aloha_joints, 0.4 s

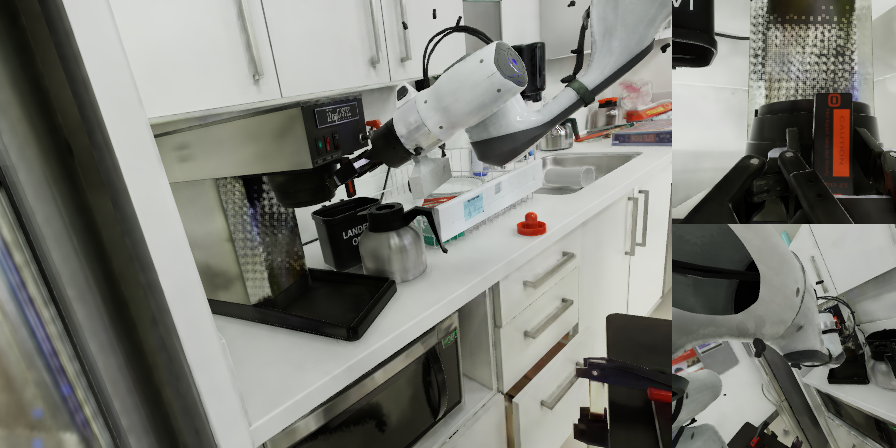R joints -108 61 79 -125 -158 168 90, 604 -229 291, 90 -3 -43, 4 100 0, 41. Camera 222 349 418, 56 -78 -29, -83 -53 -18
[-1.879, 1.070, 1.375, -2.188, -2.750, 2.926, 1.565, 0.48]

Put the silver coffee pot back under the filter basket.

[-1.885, 1.067, 1.386, -2.198, -2.749, 2.911, 1.570, 0.48]
